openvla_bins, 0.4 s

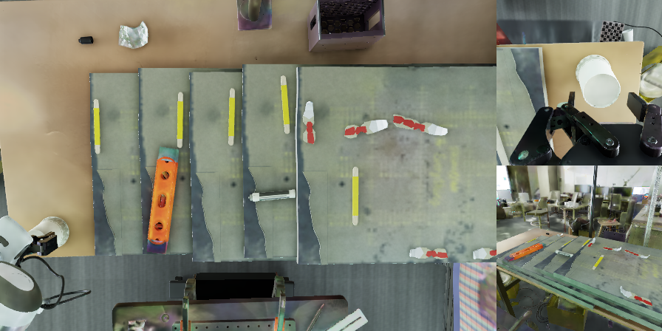R -460 153 954, -1 -8 100, -100 0 -1, 76. Camera 1046, 1 6 -100

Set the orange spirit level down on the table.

163 119 111 128 127 133 220
